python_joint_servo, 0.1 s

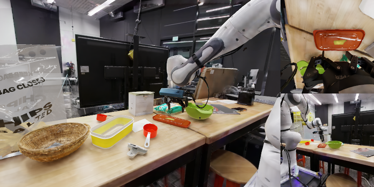R joints 4 -9 -9 -137 -20 132 80, 493 -84 73, 7 -25 -96, 95 31 -1, 88. Camera -25 579 323, 80 -58 -18, -58 -81 3
arm.servo_j([0.078, -0.162, -0.153, -2.386, -0.352, 2.308, 1.400])
arm.gripper.move(0.088)

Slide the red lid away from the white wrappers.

arm.servo_j([0.055, -0.159, -0.183, -2.394, -0.374, 2.348, 1.352])
